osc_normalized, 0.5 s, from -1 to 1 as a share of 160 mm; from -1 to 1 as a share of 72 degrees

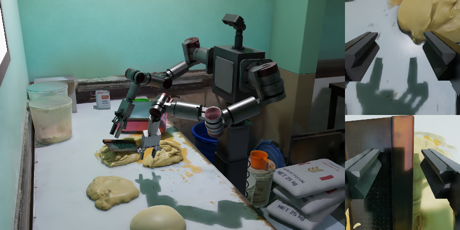R 627 -129 134, 48 13 -87, 27 -96 0, 45. L 505 108 88, -1 -50 -87, -100 1 0, 50. Camera 943 1674 907, -32 -88 -34, -94 35 0

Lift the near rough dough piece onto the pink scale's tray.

[-0.758, -0.036, -0.012, -0.002, 0.024, 0.033, -0.12, 0.000, 0.000, 0.000, 0.000, 0.000, 0.000, -0.20]
